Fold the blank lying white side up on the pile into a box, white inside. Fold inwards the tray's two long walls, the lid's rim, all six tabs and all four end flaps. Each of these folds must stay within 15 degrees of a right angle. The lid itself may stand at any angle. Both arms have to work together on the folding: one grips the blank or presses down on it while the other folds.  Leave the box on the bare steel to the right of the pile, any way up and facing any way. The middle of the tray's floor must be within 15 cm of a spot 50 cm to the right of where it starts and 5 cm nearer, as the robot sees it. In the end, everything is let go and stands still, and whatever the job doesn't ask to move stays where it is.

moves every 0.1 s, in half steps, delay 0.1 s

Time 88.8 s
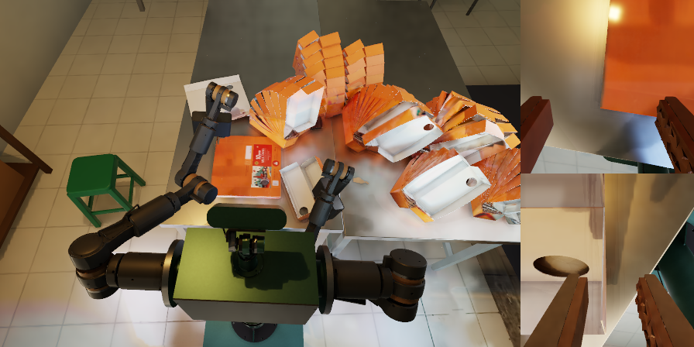C560 R553785366475597492528499404018e532758321 L446743425486599499599514506040e436715365

hold
R500500502500500500489
R498500504500500500489
R498500502500500500489
R500500500500500500493
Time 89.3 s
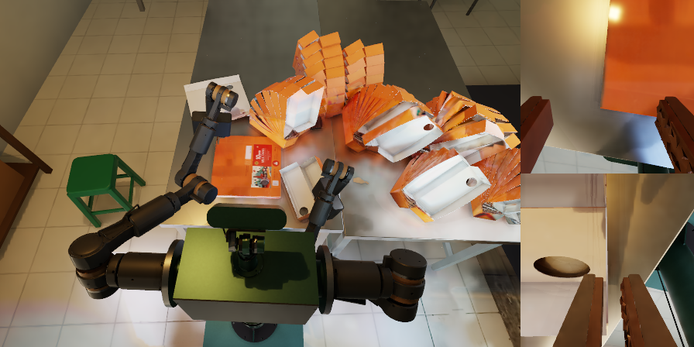C560 R553785366475597492528499404001e532758321 L446743425486599499599514506040e436715365

hold
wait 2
R508500499
R516498501500504500499
R522498503502506500499
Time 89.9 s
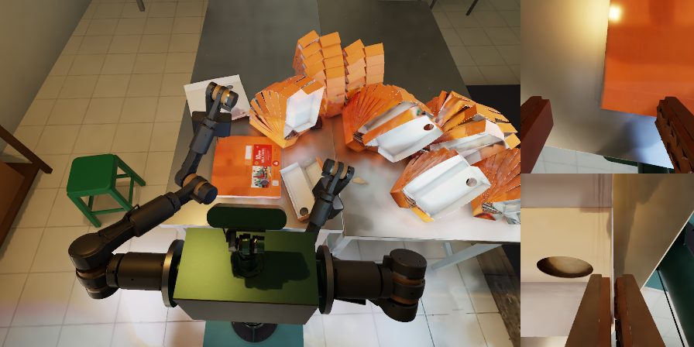C560 R554785367475597492527499404001e533758321 L446743425486599499599514506040e436715365

R524498502502506500499
R522498501
R520498501500504500499
R512502501500502500515
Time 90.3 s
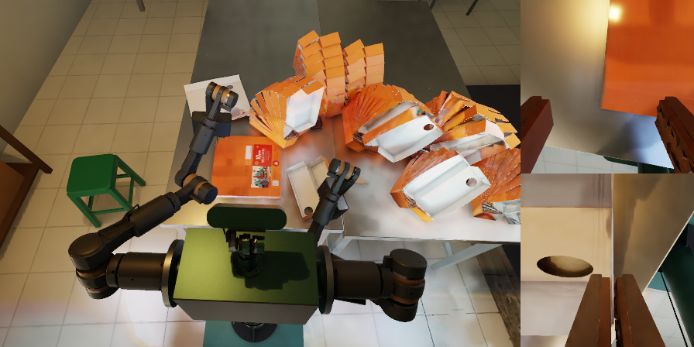C560 R559785367475597494523500403001e535759323 L446743425486599499599514506040e436715365

R504504502500500500515
R502498500500500500523
R502492500500500500514
R504484502500500500526
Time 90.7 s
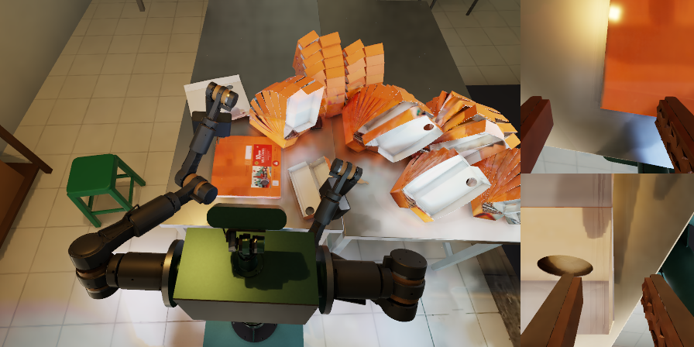C560 R559784367475597494523499403029e536759324 L446743425486599499599514506040e436715365

R506476502500500500520
R508472503500500500512
R506474504
R506478502
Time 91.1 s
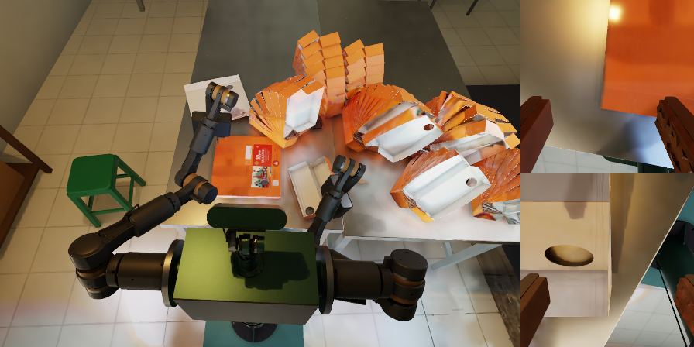C560 R561779367474596493523499403049e538757328 L446743425486599499599514506040e436715365

R506476502
R508474503
R508472503
R508472503
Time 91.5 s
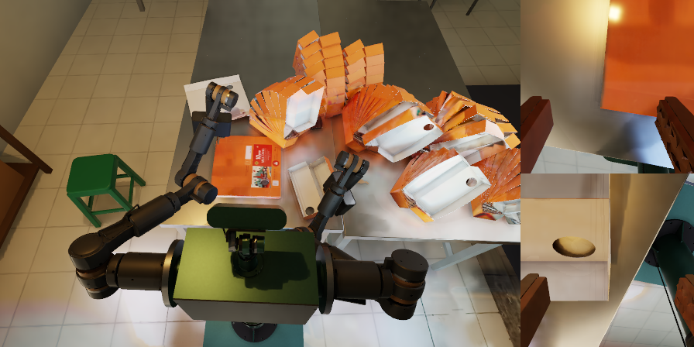C560 R562774367474596493523499403049e539755332 L446743425486599499599514506040e436715365

R506474504
R508474503
R506476502
R510480505
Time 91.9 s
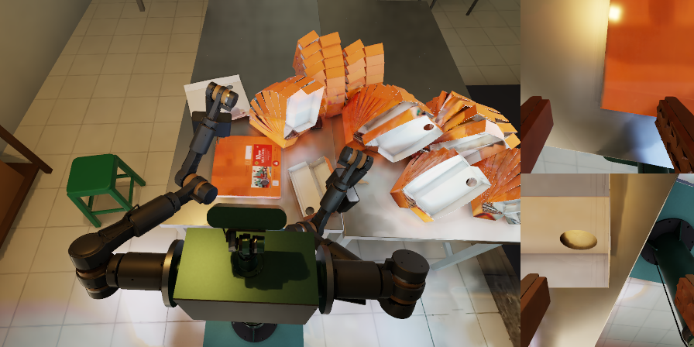C560 R563768368474596493523499403049e541753337 L446743425486599499599514506040e436715365

R515480511
R517478513e508480526
R517478511e506480524
R509486507
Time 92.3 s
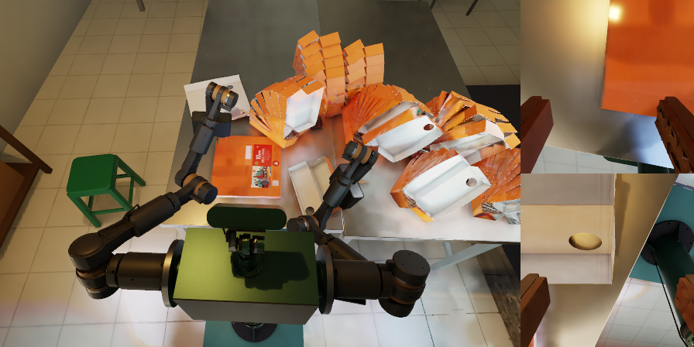C560 R567763370475597494523500403049e543750341 L446743425486599499599514506040e436715365

R511486507
R515480509
R517478513
R515480511
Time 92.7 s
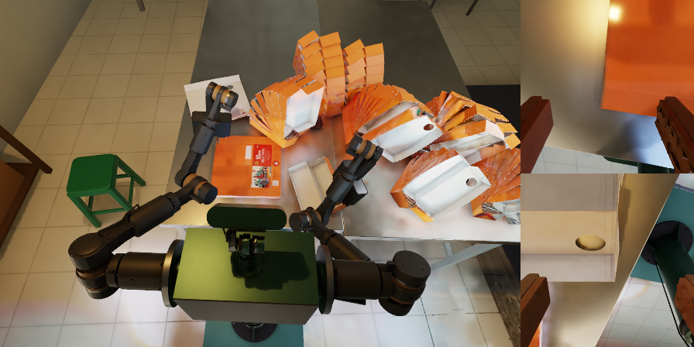C560 R569760372475597494523499403049e545747345 L446743425486599499599514506040e436715365

R511486507
R504494504
hold
hold
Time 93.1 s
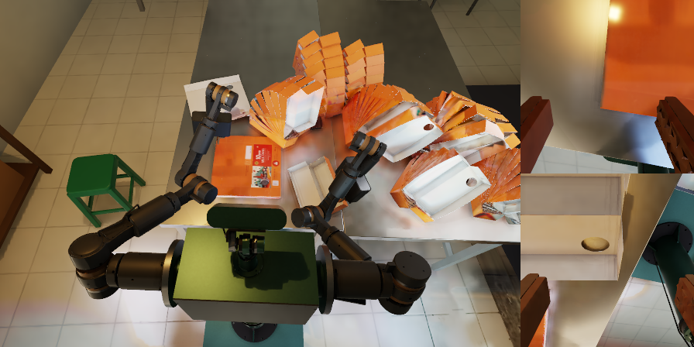C560 R571758373475597494523500403049e547746347 L446743425486599499599514506040e436715365

hold
hold
hold
hold
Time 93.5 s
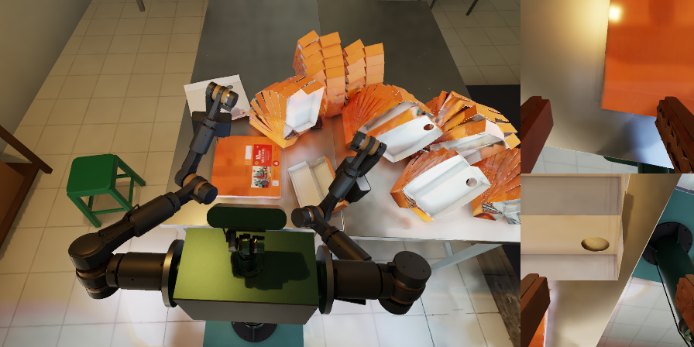C560 R571758373475597494523500403049e547746347 L446743425486599499599514506040e436715365

hold
hold
hold
hold
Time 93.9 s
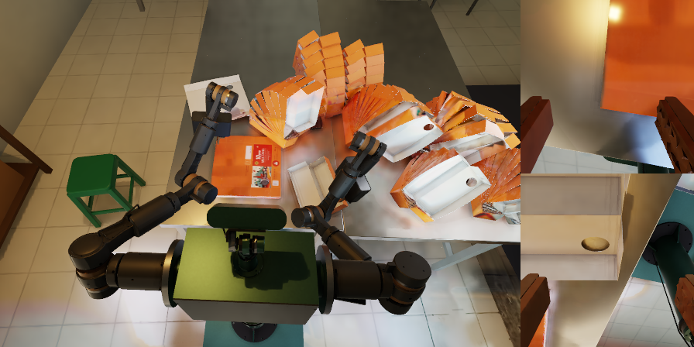C560 R571758373475597494523500403049e547746347 L446743425486599499599514506040e436715365

hold
hold
hold
hold
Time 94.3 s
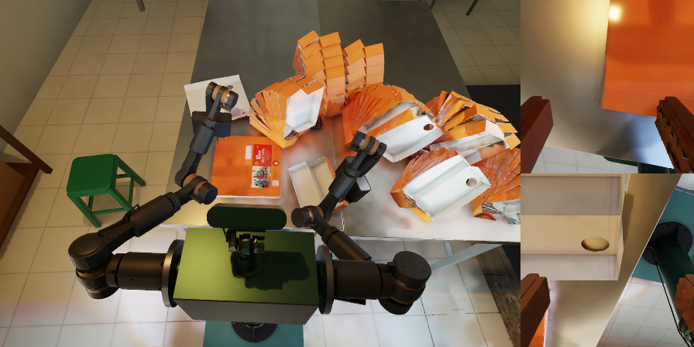C560 R571758373475597494523500403049e547746347 L446743425486599499599514506040e436715365

done
